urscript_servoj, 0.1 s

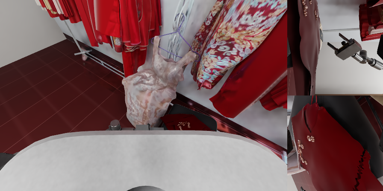R joints 15 -31 -79 -104 25 -13 108, 90 -566 102, 66 24 -71, -67 -24 -70, 94. L joints -85 -89 143 -82 -102 38 20, 241 -119 103, -1 -100 0, -1 0 100, 93. Torso joints 16. Base. Camera 65 2 826, 56 0 -83, 0 -100 0
servoj([0.2556, -0.5344, -1.3724, -1.8169, 0.4358, -0.2333, 1.8917]) # right
rq_move(0) # right
servoj([-1.4793, -1.5550, 2.5021, -1.4281, -1.7826, 0.6680, 0.3513]) # left
rq_move(2) # left
set_torso([0.016])
set_base([0.000, 0.000, 0.0000])

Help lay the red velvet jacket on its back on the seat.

halt
